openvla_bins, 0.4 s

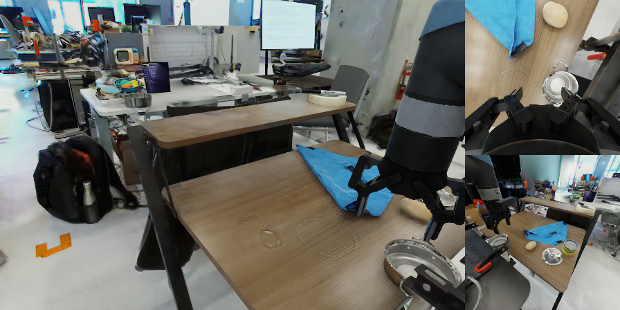R 246 104 431, -4 90 43, 80 29 -52, 85. Camera 340, 4 -90 -43

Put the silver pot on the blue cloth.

128 128 128 128 127 128 255
